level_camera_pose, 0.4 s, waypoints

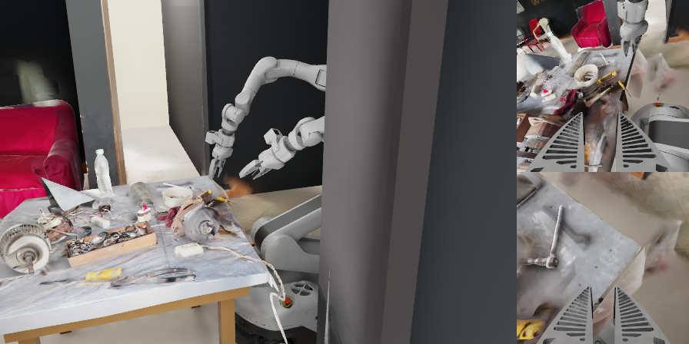R -211 763 2041, -29 94 18, 53 0 85, 39. L -38 618 1657, -63 64 43, 73 31 61, 56. Base. Camera 800, 0 34 94, 100 0 0
R447691760471594518553500585039 L491654664437564543573531561056 B500500500

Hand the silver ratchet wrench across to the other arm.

B520502500
